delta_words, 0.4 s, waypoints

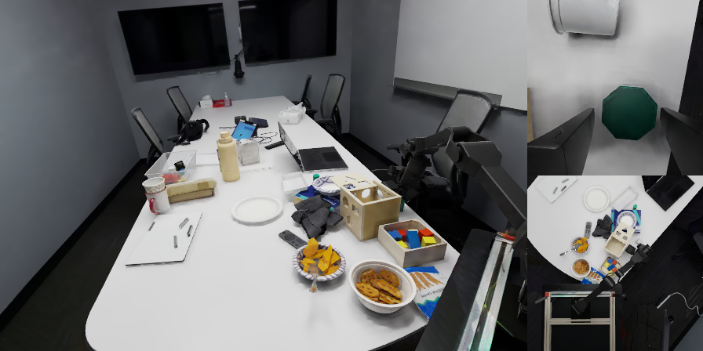R 465 560 900, -13 96 23, 97 8 22, 49. Camera 602, -4 41 91, 100 10 0

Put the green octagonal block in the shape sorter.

R right 1 down 1 tipaway 0 close 19
